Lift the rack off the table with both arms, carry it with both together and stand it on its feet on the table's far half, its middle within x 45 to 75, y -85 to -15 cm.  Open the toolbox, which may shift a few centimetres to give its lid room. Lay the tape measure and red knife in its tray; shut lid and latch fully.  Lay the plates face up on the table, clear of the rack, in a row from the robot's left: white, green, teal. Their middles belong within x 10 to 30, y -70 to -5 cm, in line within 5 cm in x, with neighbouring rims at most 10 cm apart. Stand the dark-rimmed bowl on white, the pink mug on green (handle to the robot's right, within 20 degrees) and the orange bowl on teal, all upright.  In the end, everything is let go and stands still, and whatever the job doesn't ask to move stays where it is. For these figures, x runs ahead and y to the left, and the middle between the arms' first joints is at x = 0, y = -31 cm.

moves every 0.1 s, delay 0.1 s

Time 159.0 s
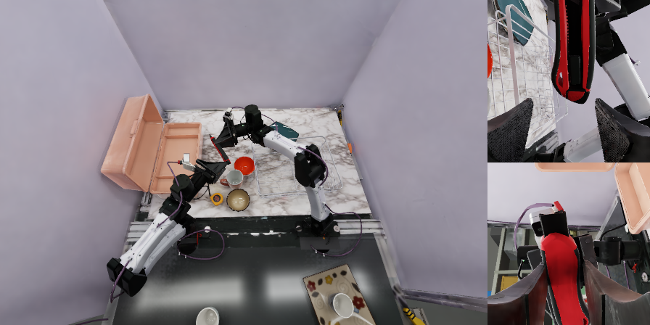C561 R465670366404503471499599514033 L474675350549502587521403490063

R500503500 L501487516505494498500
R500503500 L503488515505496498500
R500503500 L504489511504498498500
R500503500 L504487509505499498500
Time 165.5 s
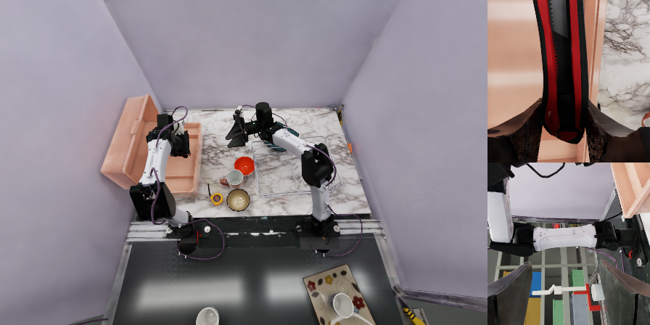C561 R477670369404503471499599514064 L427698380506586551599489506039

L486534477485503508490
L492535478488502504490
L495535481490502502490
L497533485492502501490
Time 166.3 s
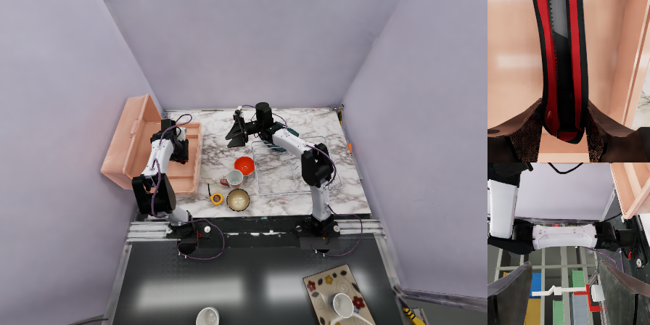C561 R477670369404503471499599514064 L423710377500591542600498504039

L499524486493501500490
L499524485493501500490
L499521485493500500490
L499519485493500500514
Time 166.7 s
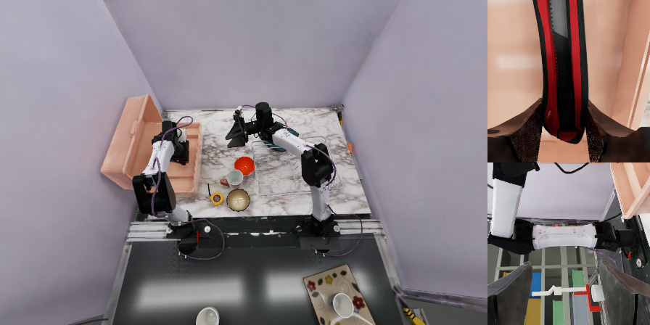C561 R477670369404503471499599514064 L422713377500591542600499504039

L499517485493501500512
L500515485493501499511
L500516483492501499500
L500516482492501499500
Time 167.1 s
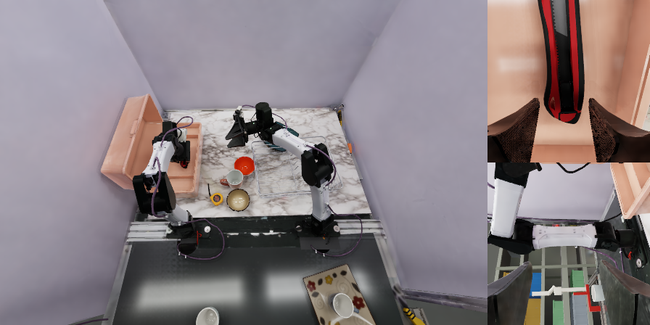C561 R477670369404503471499599514064 L422713378499590543600499504050

L500516482492501499500
L501515483492500499500
L501510487494500499500
L501505491496500499500
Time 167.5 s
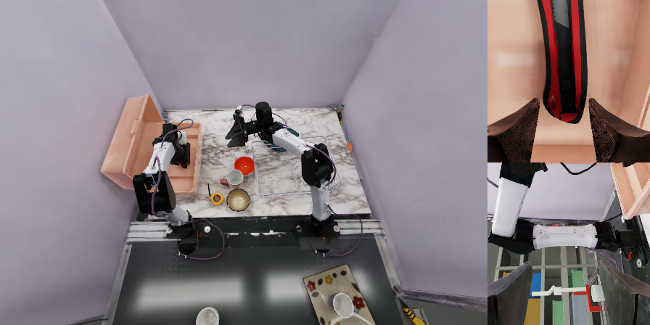C561 R477670369404503471499599514064 L422716376499592540600499504050

L501502493497500499500
L501501495
L501500497
hold
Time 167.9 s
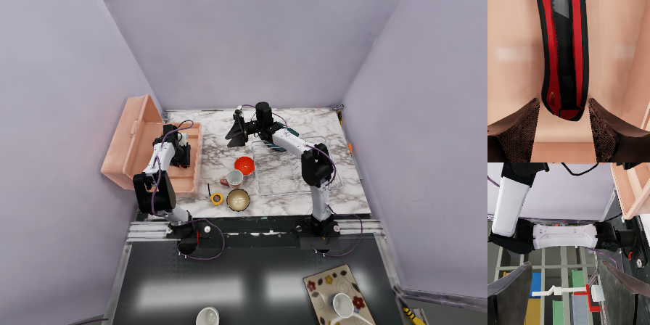C561 R477670369404503471499599514064 L422718374500593537600499504050

hold
hold
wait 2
R510504505498504498500 L501487501
R520508510496508495500 L501474501
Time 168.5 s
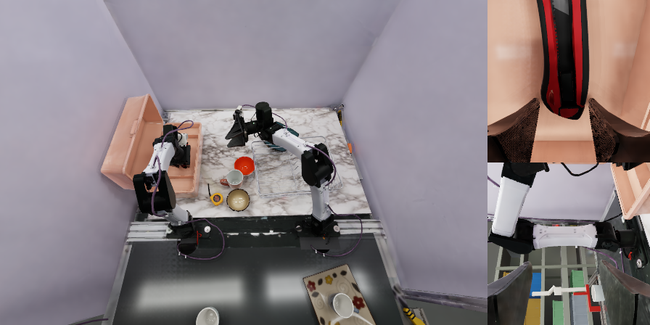C561 R477670369404503471499599514064 L422718373500593536600499504050

R531513515493512492500 L501464502
R542516520491516490500 L500456506503500500500
R540509516494514492500 L500462505503500500500
R540503513496514493500 L501475501
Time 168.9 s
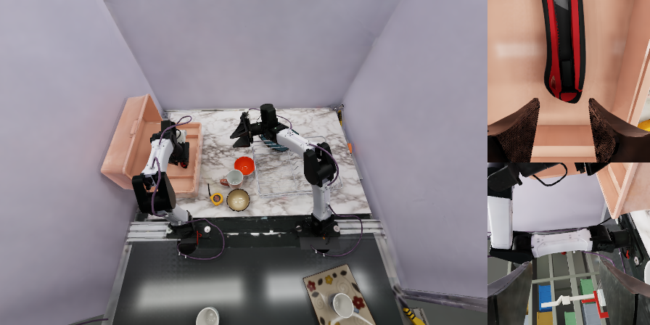C561 R483677376402509481509600503064 L422711374500593536600498504050

R539501510496514492500 L501484499
R535503506496512492500 L500489501
R539506509495513491500 L500488504503500501500
R541509511494514491500 L500488506504500501500
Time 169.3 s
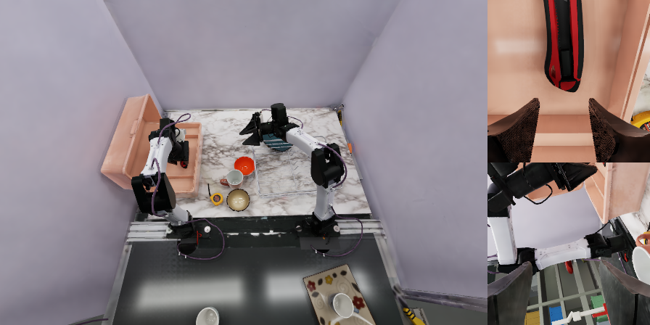C561 R493679382401516494516599495064 L422709372501594533600498504050

R536509508494513492500 L500488506504500501500
R538510509494514491495 L499488506504500501500
R539509509494514490495 L500491505504500501500
R536507507495512491500 L500494502
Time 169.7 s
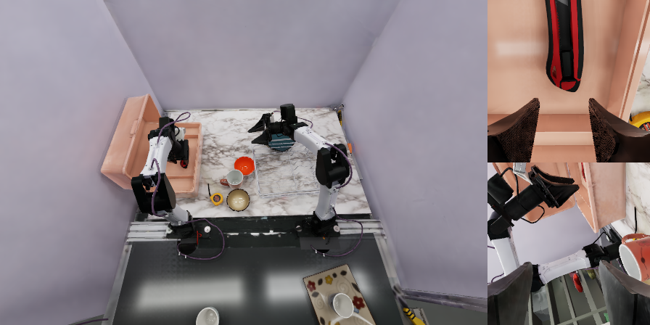C561 R504685389404526508524595482060 L422706374500593536600498504050

R539508508494513491500 L500497500
R540509509494513490500 L500498500
R535507506495512491500
R538506507494513491500
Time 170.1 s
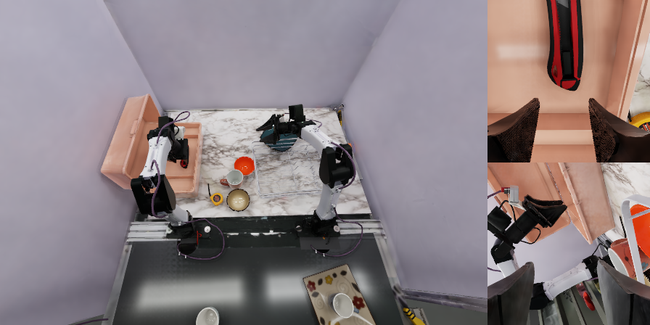C561 R514689395408535517529591472060 L422705374500593537600498504050

R539504509494513490500
R535501508496512491500
R538497511496513490500
R540493514496514490500
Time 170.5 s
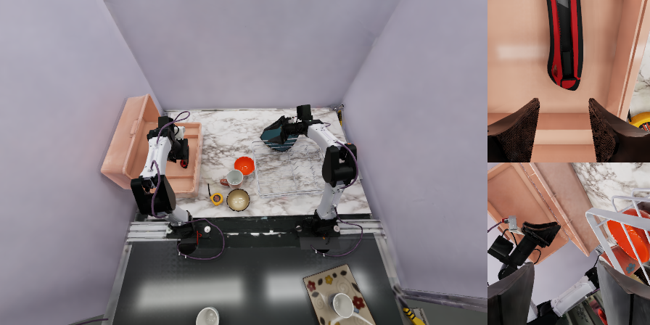C561 R524695400414545525533585459060 L422705374500593537600498504050

R534490511497511491500
R538492513495513491495
R540496513493514490500
R534499510493512491500
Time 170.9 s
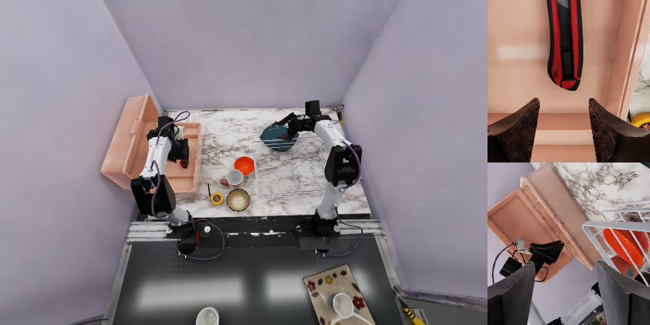C561 R534693406423553534534580451057 L422705374500593537600499504050

R537503512491513490500
R539509513488515490500
R534512511488513491500
R538515512487515491500
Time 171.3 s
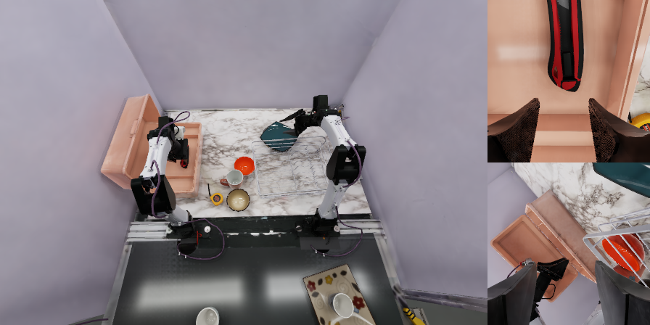C561 R546692413434563541535574442055 L422705374500593537600499504050

R540516512487515491500
R535514511488514492500
R537517512488515491500
R539520511488515491500
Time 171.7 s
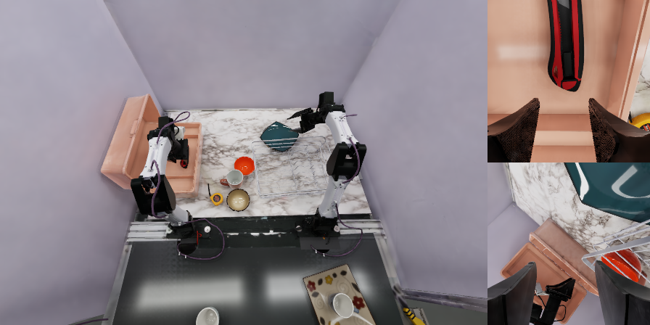C561 R555695418444571543532566432055 L422705374500593537600499504050

R535518510489514492500
R538522511489515491500
R539525511488516491500
R537525511489515491500
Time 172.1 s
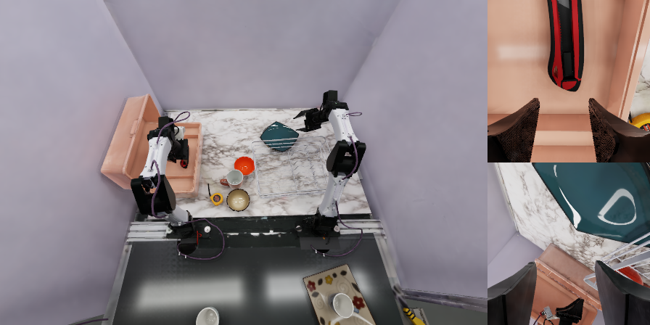C561 R566701423456579543528558423055 L422705374500593537600499504050

R537528511489515491500
R534529508489514492500
R531526507490513493500
R527523505491511494500
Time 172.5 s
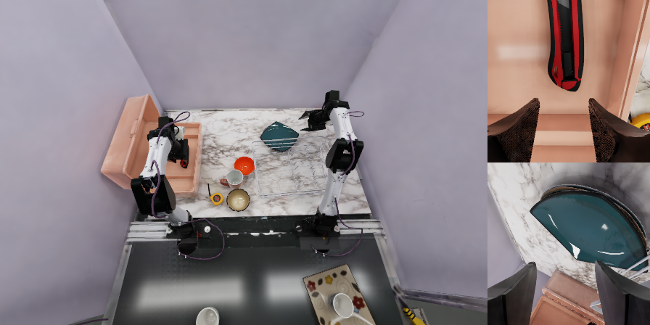C561 R575708429469585541522549416055 L422705374500593537600499504050

R521516502493508496500
R518513500494507496500
R515511499495506497500
R514510499496506497500
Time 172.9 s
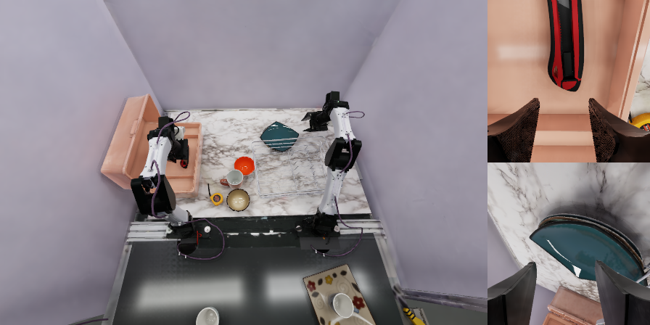C561 R580714431475589539518544412055 L422705374500593537600499504050

R513510500496505498500
R513510500496505498500
R514510500496505498500
R513511499496505498500
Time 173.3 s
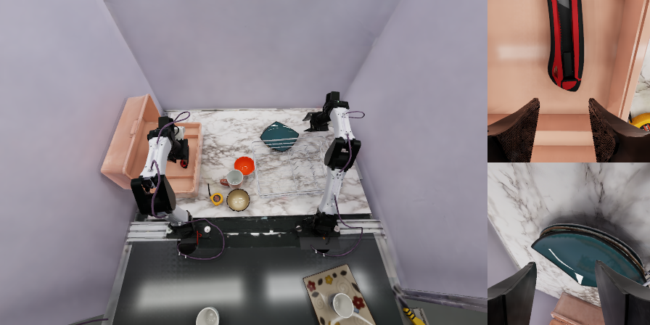C561 R583715432478590539516542411055 L422705374500593537600499504050

R512509497496504498500
R509507497497503498500
R507504497497502499500
R506503497498502499500
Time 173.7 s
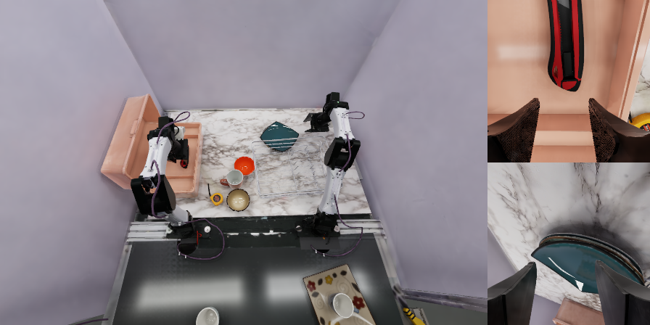C561 R584717433480591538515541410055 L422705374500593537600499504050

R506503497498502500500
R506504496497502500500
R505504496497502500500
R503504496
